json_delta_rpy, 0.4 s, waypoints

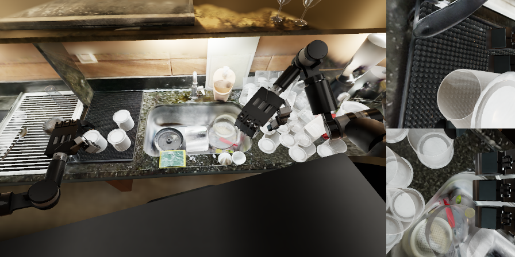R 347 -406 149, 11 -40 -91, -20 -90 38, 33, tips -112 -66 130, -103 -105 130, -78 -122 129, -56 -142 123. L 518 352 61, -1 -14 -99, 83 55 -8, 56, tips -107 55 138, -133 142 133, -94 145 134, -66 157 127. Base. Head -14 57. Camera 40 -17 767, 53 -13 -84, -24 -97 0

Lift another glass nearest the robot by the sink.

{"right": {"position": {"x": -11.2, "y": -34.6, "z": -29.2}, "rotation": {"roll": -0.1, "pitch": 0.0, "yaw": -0.1}, "grip": 0.28, "thumb": {"thumb_x": -0.1, "thumb_y": -0.1, "thumb_z": -0.1}, "index": {"index_x": -0.1, "index_y": -0.1, "index_z": 0.0}, "middle": {"middle_x": -0.1, "middle_y": -0.1, "middle_z": 0.0}, "ring": {"ring_x": 0.3, "ring_y": 0.4, "ring_z": -0.1}}, "left": {"position": {"x": 0.2, "y": -0.2, "z": 0.2}, "rotation": {"roll": 0.0, "pitch": -0.1, "yaw": 0.0}, "grip": 0.48, "thumb": {"thumb_x": -0.4, "thumb_y": -0.5, "thumb_z": 0.2}, "index": {"index_x": 0.4, "index_y": -0.4, "index_z": 0.7}, "middle": {"middle_x": 0.0, "middle_y": 0.0, "middle_z": 0.3}, "ring": {"ring_x": -0.2, "ring_y": 0.3, "ring_z": 0.0}}, "head": {"pan": 0.1, "tilt": -0.1}}
